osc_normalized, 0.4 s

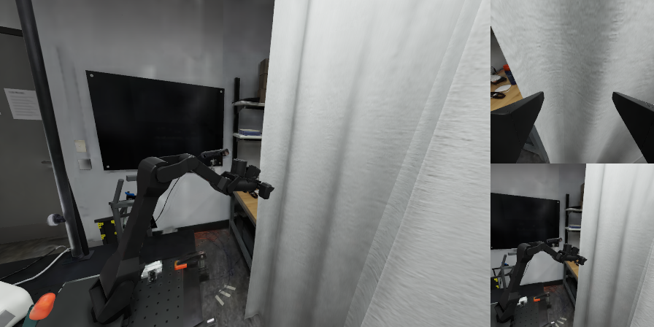R 523 252 208, 95 24 -22, 25 -97 4, 86. Camera 170 -345 504, 36 89 -27, 93 -36 7

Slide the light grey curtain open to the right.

[-0.084, 0.373, -0.190, 0.086, -0.140, 0.088, -1.00]
